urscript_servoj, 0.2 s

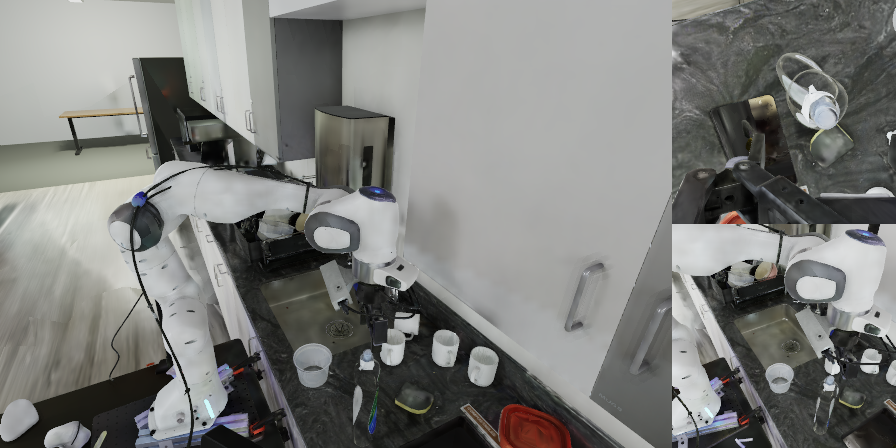R joints -7 -14 -34 -113 -8 101 -24, 358 -351 475, 0 0 -100, 27 96 0, 84. Camera -8 -901 1054, 41 81 -42, 89 -46 0
servoj([-0.1139, -0.2377, -0.5957, -1.9670, -0.1379, 1.7682, -0.4183])
rq_move(0)

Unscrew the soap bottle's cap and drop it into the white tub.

servoj([-0.1139, -0.2405, -0.5934, -1.9917, -0.1394, 1.7837, -0.4129])
rq_move(45)
